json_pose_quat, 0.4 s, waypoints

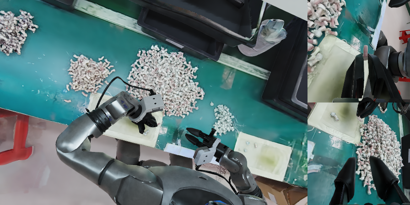R 134 -31 92, 23 78 -58, 83 15 53, 20. L 132 83 65, -23 -79 -56, -68 -28 67, 7. Camera 162 241 735, 6 -20 -98, 27 -94 20
{"right": {"position": [0.134, -0.031, 0.092], "rotation": [0.130, -0.480, -0.748, -0.439], "gripper": 0.020}, "left": {"position": [0.132, 0.083, 0.065], "rotation": [0.460, 0.797, -0.384, 0.077], "gripper": 0.007}}

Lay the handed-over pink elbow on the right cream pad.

{"right": {"position": [0.130, 0.034, 0.083], "rotation": [0.104, -0.309, -0.812, -0.484], "gripper": 0.021}, "left": {"rotation": [0.460, 0.797, -0.383, 0.077], "gripper": 0.001}}
